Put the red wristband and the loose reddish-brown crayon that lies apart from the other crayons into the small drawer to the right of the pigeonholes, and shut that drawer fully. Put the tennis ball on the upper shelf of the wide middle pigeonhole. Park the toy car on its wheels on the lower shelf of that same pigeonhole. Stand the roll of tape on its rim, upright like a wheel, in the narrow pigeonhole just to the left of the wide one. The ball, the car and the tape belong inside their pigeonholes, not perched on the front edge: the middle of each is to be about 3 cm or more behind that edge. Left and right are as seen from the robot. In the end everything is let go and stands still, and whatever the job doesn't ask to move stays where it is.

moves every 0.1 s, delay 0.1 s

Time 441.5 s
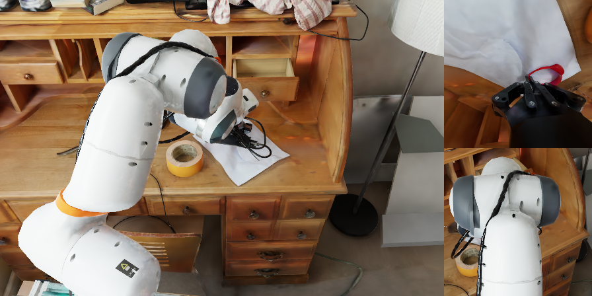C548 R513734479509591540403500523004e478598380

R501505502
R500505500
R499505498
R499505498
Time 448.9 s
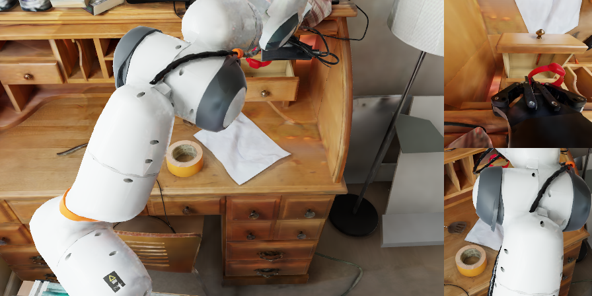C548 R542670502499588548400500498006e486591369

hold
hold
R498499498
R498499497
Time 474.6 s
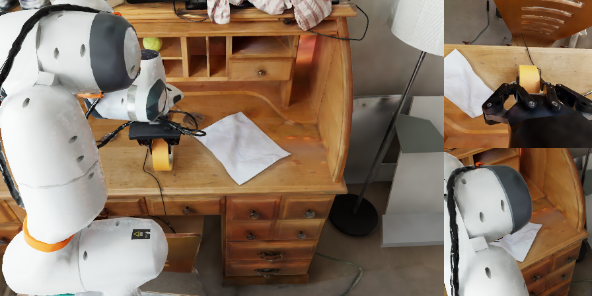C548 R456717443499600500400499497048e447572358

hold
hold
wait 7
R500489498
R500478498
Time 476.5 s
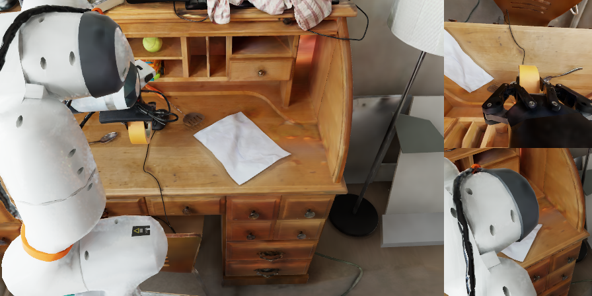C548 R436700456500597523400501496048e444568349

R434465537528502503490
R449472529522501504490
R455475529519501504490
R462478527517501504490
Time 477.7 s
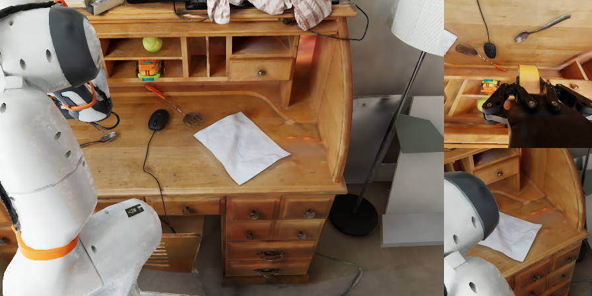C548 R399685477500574568400502498048e433572355

R489491507503500502490
R493491503
R493491502
R492491501
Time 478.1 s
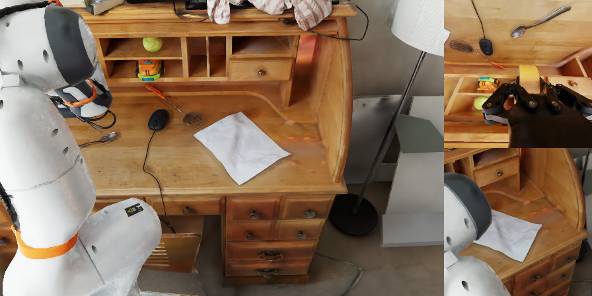C548 R397685480500572570400501499048e432573356

R493492500
R495494499
R498496498
R500498498
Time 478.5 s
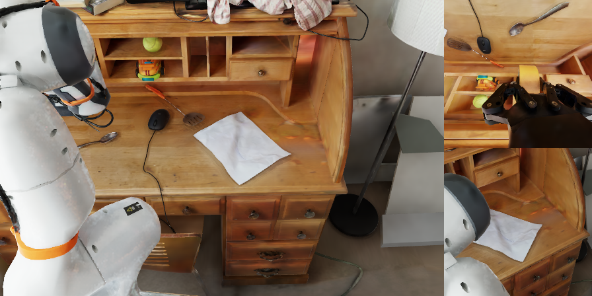C548 R395683480499571571400500499048e431573356

R501498498
R500498498
R500499498
R500499497
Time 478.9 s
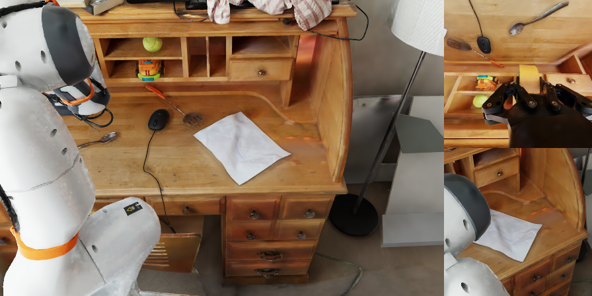C548 R395683480499571571400500499048e431573356

R500500497
R500501497
R500502497
R501502498
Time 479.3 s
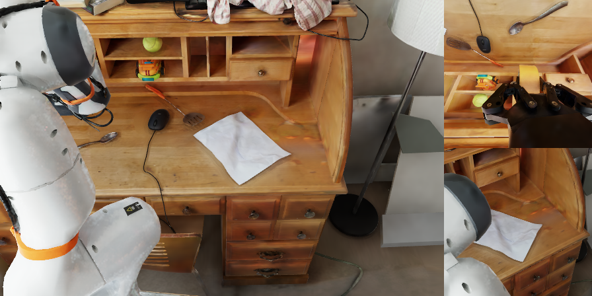C548 R395682480499571571400500498048e431573356

hold
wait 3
R500499507
R500498513
R499498518
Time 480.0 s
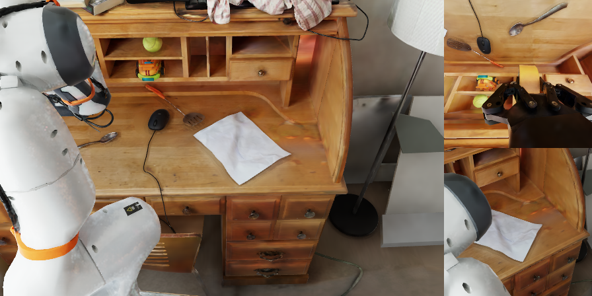C548 R396683480499571571400500498048e431573356

R498499522
R496501524
R495505525
R494507528
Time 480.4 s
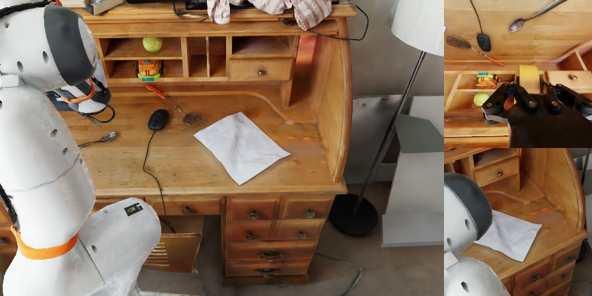C548 R397680483499571571400499499048e432573357

R493508530
R493508536
R493508541
R494508547
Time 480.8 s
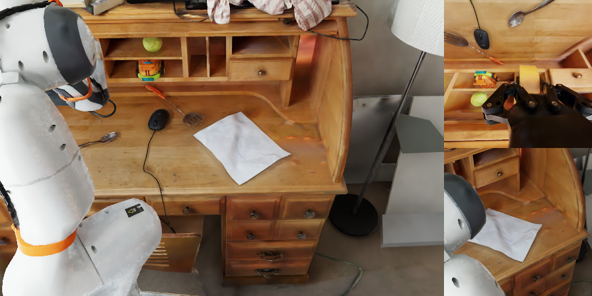C548 R396681488498571570400498500049e431575359

R496506557501498498490
R500500500500500500490
hold
hold
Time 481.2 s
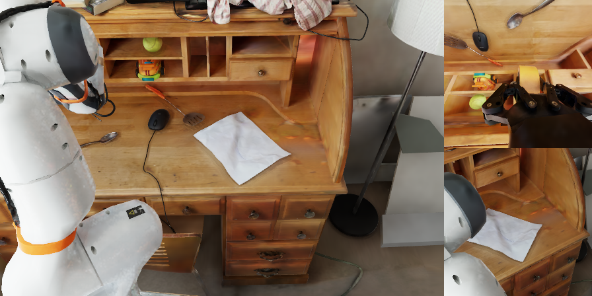C548 R396681488498573569400497500049e431575360

hold
R498500500
R498501500
hold
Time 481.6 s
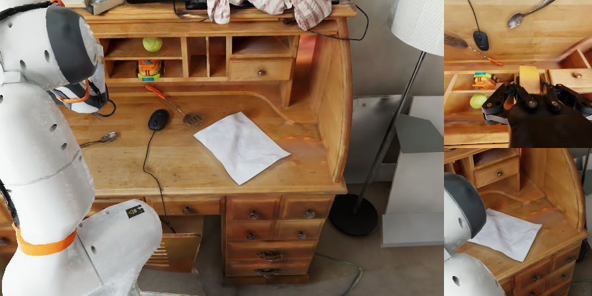C548 R396681488498572569400497500049e431575360

hold
hold
hold
R500502496
R499503491500498499490
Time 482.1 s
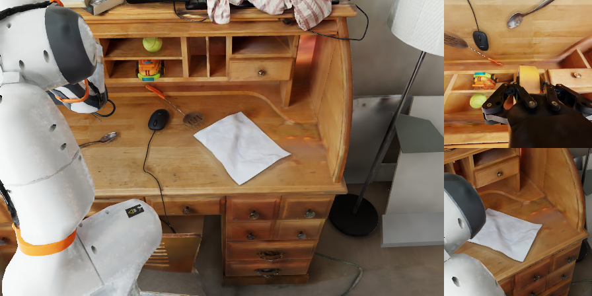C548 R396681488498572569400497500049e431575360

R499504489501496498490
R499504490501494497490
R499503492502494497490
R499502494502494497490
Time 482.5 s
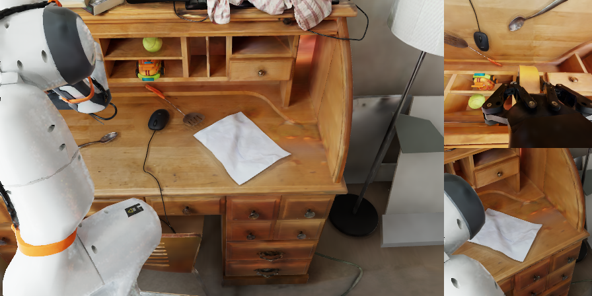C548 R396683485497572570400500496049e430575359

R498500497501496498490
R497497501
R497495502
R497496503
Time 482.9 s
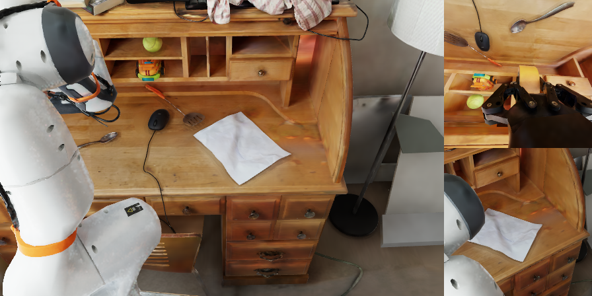C548 R396684483496571570400502492049e430575359

R498496503
R498496503
R499497502
R500498501
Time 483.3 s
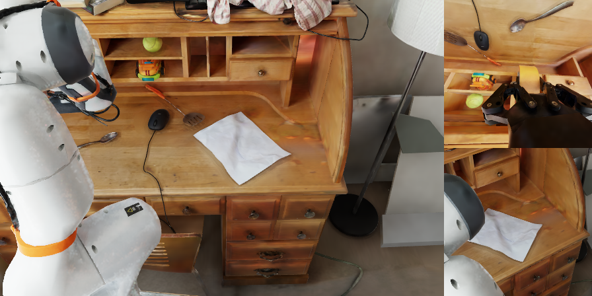C548 R395684484496571570400502492049e430575359

hold
hold
hold
hold
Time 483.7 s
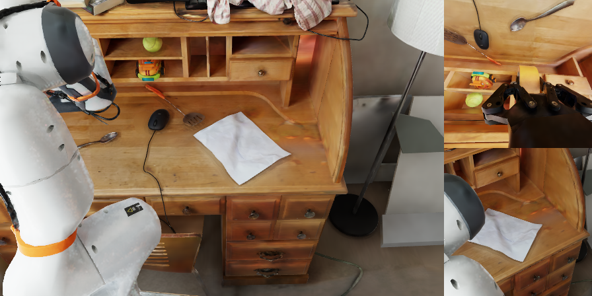C548 R395683484496571570400503491049e430575359

R499500505
R498500509
R498501514
R499503517
R499506519
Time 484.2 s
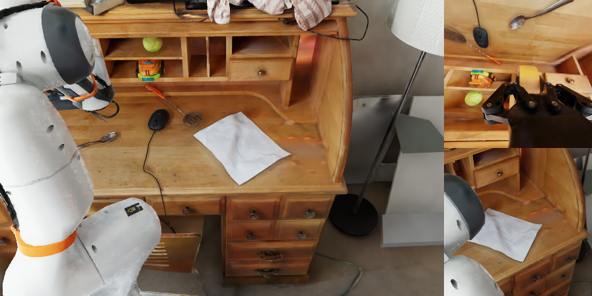C548 R395682485496571571400502491049e430575359

R499508521
R499509526
R498509530
R497510535
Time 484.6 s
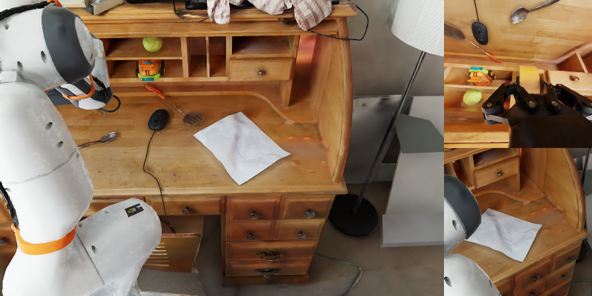C548 R396681491496571571400503492049e429577362

R496510538
R496511537
R496512535
R496514528
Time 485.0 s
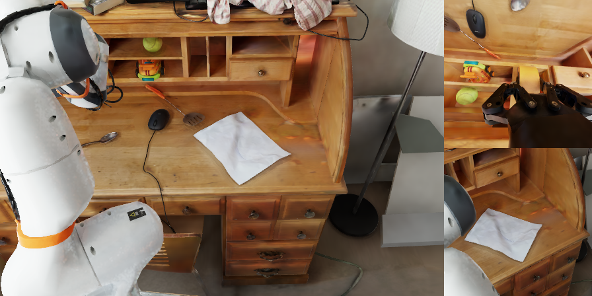C548 R396681500496571571400503492049e429580367

R497515523
R496514515
R496513510
R496511506
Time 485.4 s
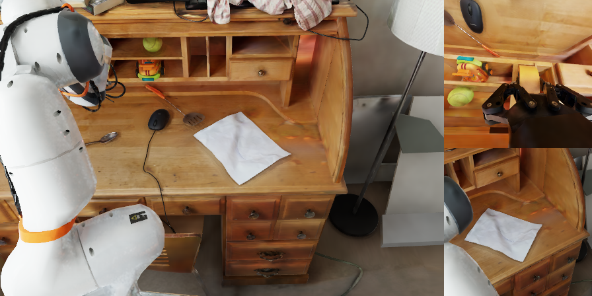C548 R396682505496571571400503491049e429583371

R497510504
R497509503
R498509503
R498509503
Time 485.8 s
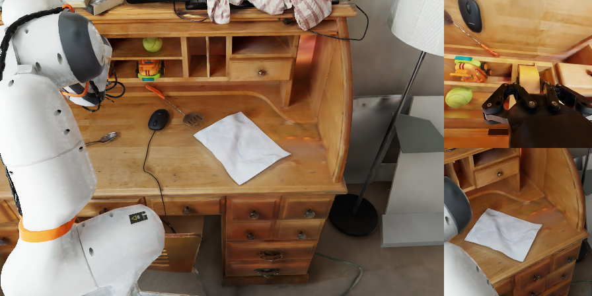C548 R395683506495571571400503491049e429584372

R499507503
R500504502
hold
hold
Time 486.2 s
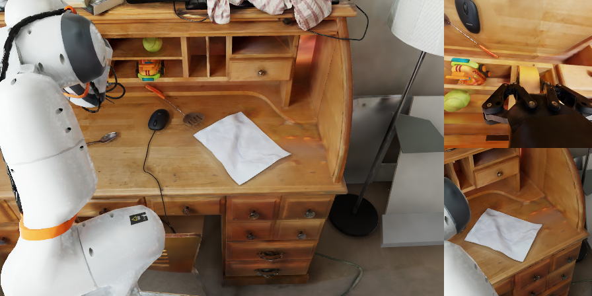C548 R395685507495571570400502491049e429585373

hold
hold
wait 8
R501500498500500500521
R501500498500500500521
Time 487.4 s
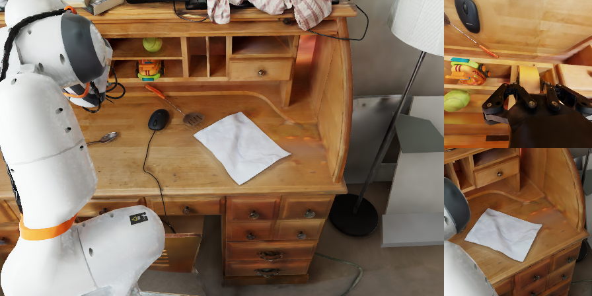C548 R395685507495571570400502491049e429585373

R501500498500500500521
R500500498500500500515
R501502488500502501506
R501504477500504501500
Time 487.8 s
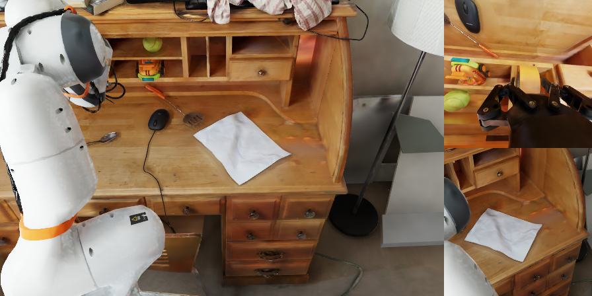C548 R395685507495571570400502491070e428585373

R501506467500505502500
R500505461500506503500
R500501469500504503500
R500499479499502503500
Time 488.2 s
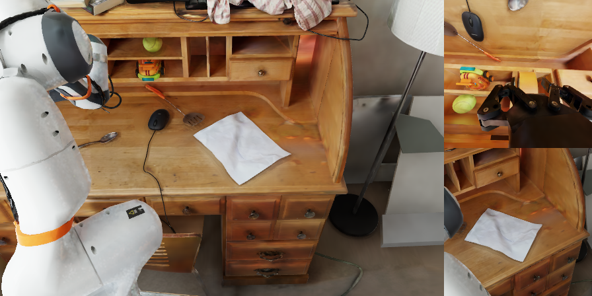C548 R395687500499571571400502497070e425584370

R501497488499501502460
R502498492499500502460
R502498494500500502460
R501498494500500502460
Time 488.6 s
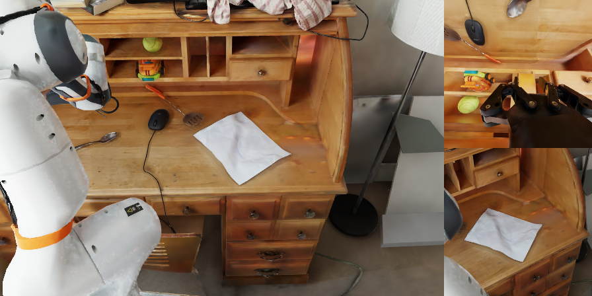C548 R395687497500571571400501498052e424582367

R499498503500499501469
R497499511500499501479
R497500517500499501488
R497501522
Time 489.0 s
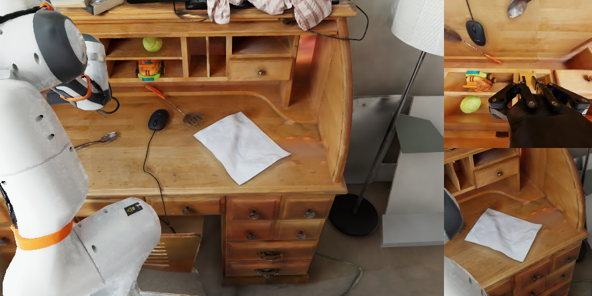C548 R396686498500571571400500499018e424582367

R497502525
R497504527
R496506526
R497507525
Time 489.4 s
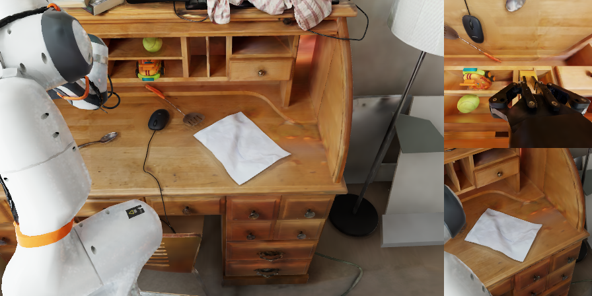C548 R396685501498571571400499499017e425583369

R497507521
R497507517
R497506514
R498506512
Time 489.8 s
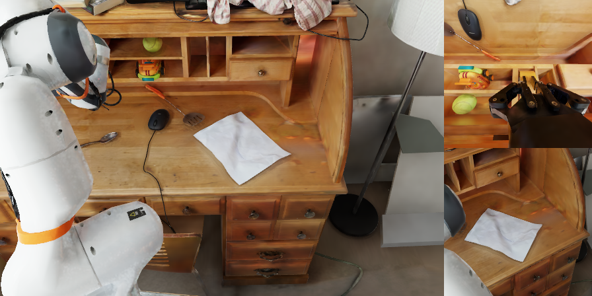C548 R396685504498571571400499498017e426584371

R498505511
R498506510
R499505509
R499504507
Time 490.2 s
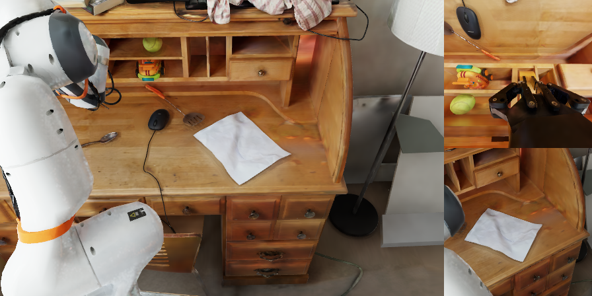C548 R395686506498571571400499498017e426585372

R499502504
hold
hold
R500499498
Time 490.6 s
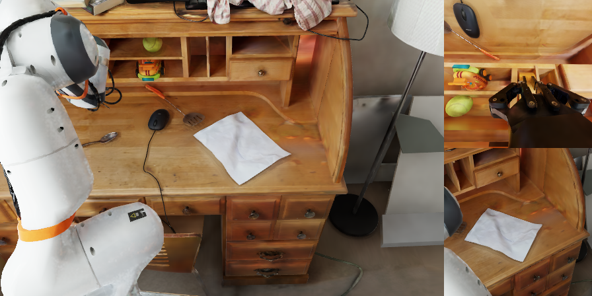C548 R395687508499571571400500498017e426587374

R501499498
R501499498
R501499498
R501499498
R501499498
R501499498
R501499498
R501499498
R501499498
R501499498
R501499498
R501499498
R501499498
R500499498
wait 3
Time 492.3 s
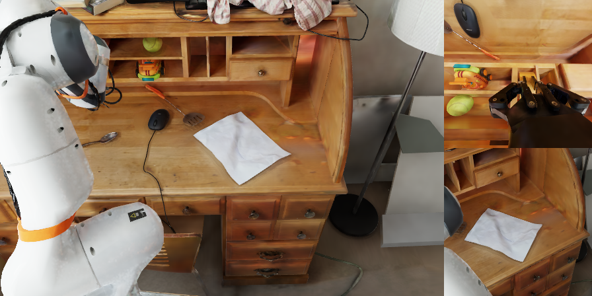C548 R395687507499571571400500498017e426586373

hold
hold
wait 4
R501500491
R501499481
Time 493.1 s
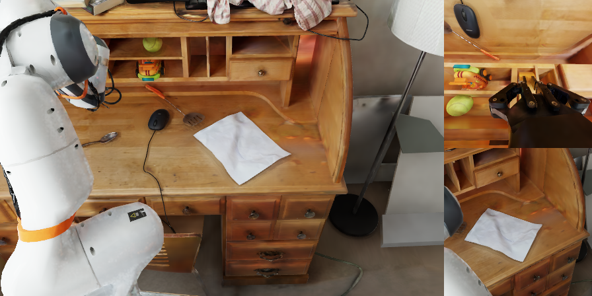C548 R395687507499571571400500498017e425586373

R500496464500500500506
R499493450500500501506
R499487440499500502540
R500482434499500503539
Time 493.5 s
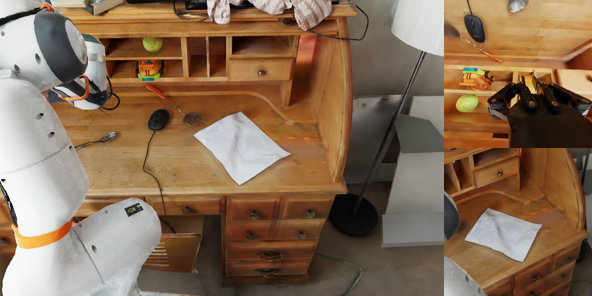C548 R395686498501570571400503498024e424582367

R501481442499500503540
R504482452500501503540
R504487470500501502540
R504492484500501501532
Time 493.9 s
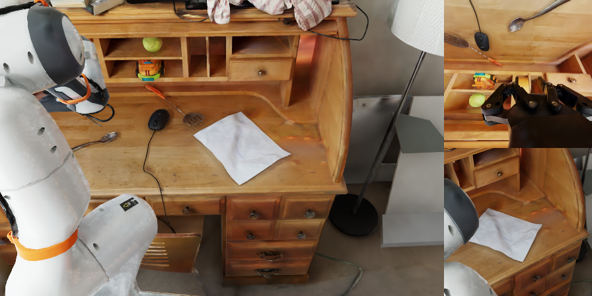C548 R395682482498571570400501497057e427574357

R503495494500501500523
R502497499501501500514
R501498501501500499506
R500497502
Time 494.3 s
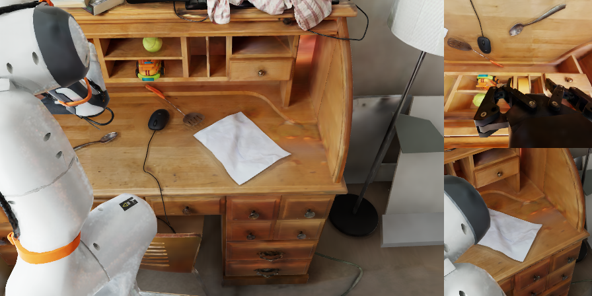C548 R396681479498572570400500497085e430572354

R500497502
R500497502
R500498502
R500499502
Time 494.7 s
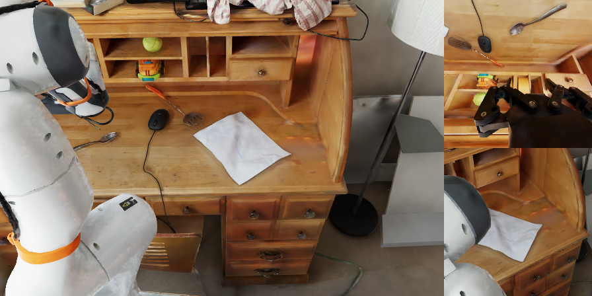C548 R396681479498571570400501497084e430572354

hold
hold
R499500502
R499500502
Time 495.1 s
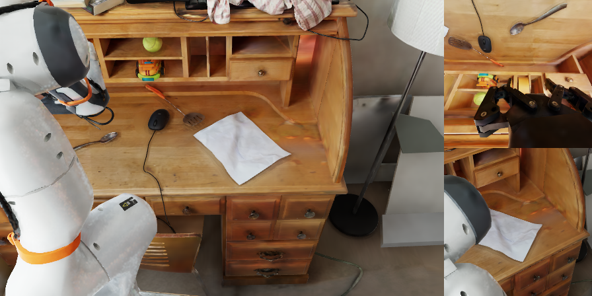C548 R396680479498571571400500497084e430572354

hold
hold
hold
hold
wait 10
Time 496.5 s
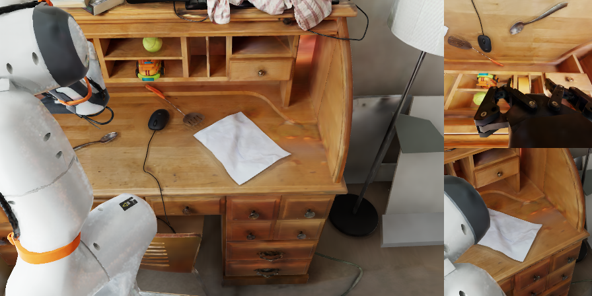C548 R396680480499571571400501497084e430572354

hold
hold
hold
hold
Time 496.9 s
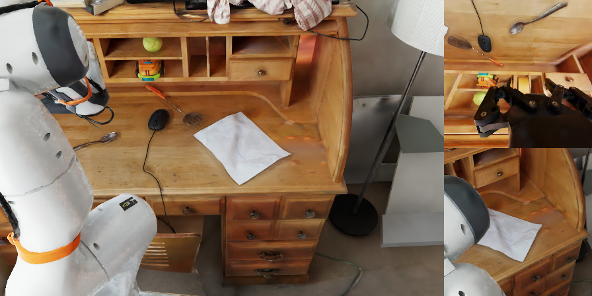C548 R396680480499571571400501497084e430572354

done
